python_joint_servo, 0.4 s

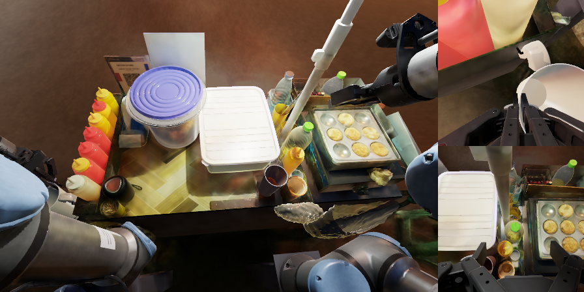R joints -71 -55 -112 -76 81 14, 379 -356 413, 48 0 -88, 2 -100 1, 88. L joints -39 -93 -120 -75 89 160, 339 498 98, -18 -24 -95, -93 35 9, 6. Camera 77 -6 758, 50 -7 -86, -8 -100 4
right.servo_j([-1.247, -0.951, -1.962, -1.324, 1.420, 0.250])
right.gripper.move(0.088)
left.servo_j([-0.685, -1.622, -2.087, -1.316, 1.553, 2.790])
left.gripper.move(0.006)

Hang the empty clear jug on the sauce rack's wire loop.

left.servo_j([-0.686, -1.628, -2.095, -1.301, 1.553, 2.790])
left.gripper.move(0.000)
